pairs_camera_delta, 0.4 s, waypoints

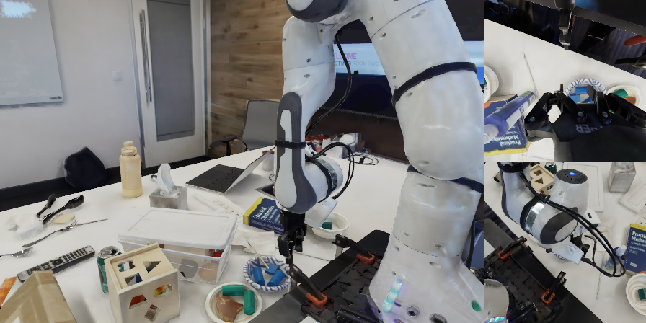R 152 275 861, 9 94 33, -57 32 -76, 61. Camera 632, 3 -94 -33

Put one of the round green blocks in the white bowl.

position x=-103 y=+9 z=-74 rotation rx=-5.1 ry=-14.9 rz=-18.9 grip=+5
